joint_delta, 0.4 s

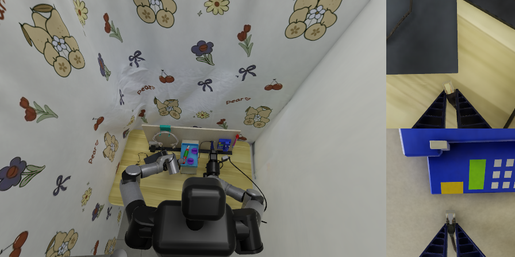R joints -38 -30 63 -81 63 61 114, 561 -128 178, 100 -7 1, 1 0 -100, 12. L joints -64 41 -79 -83 44 68 -10, 447 182 12, 35 19 -92, 48 -88 0, 15. Camera -82 22 1413, 52 -1 -85, 2 -100 2

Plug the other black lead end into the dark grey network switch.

R500500500500500500500488 L488502533570638484628485
